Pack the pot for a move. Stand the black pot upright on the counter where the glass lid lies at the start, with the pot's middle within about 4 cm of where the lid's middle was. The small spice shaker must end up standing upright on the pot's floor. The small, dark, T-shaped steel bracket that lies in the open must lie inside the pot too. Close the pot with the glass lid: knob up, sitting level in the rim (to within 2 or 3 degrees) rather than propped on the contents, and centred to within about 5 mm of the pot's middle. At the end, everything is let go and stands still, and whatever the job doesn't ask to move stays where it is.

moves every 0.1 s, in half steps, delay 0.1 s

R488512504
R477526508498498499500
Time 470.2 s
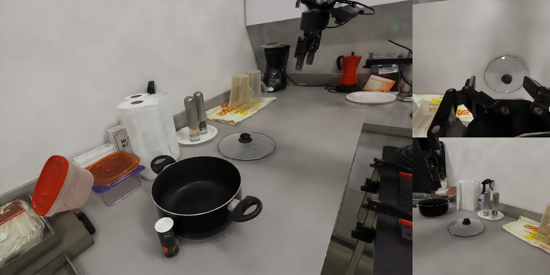C526 R580535428495599514432507427084e649435327

R458544514
R443558521496498499500
R433566526494500498500
R425568530494500498500
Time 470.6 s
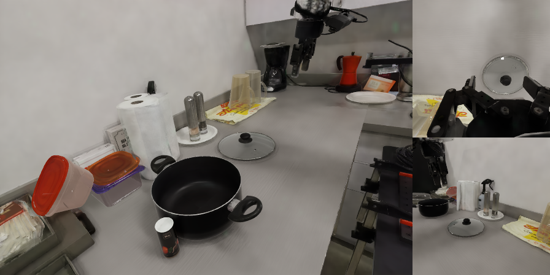C526 R576541428496599513433507426084e646435330

R422568533494500498500
R421566532493500500500
R421566532493502500500
R422564533493500500500
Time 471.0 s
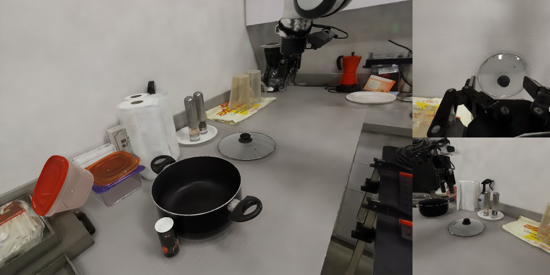C526 R567551431497599510434506425084e635436340

R422566533
R422566533494500501500
R422566530493500500500
R422566530493500500500
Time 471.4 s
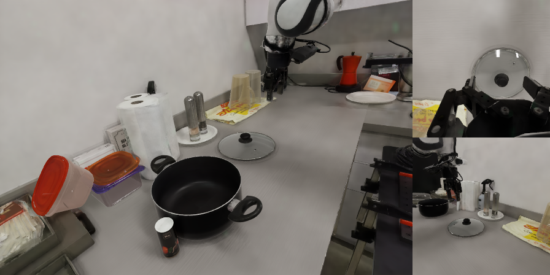C526 R558561434498600507435504424084e625440349

R421566532494500501500
R421568532494498501500
R421568532494498501500
R425566530494498501500
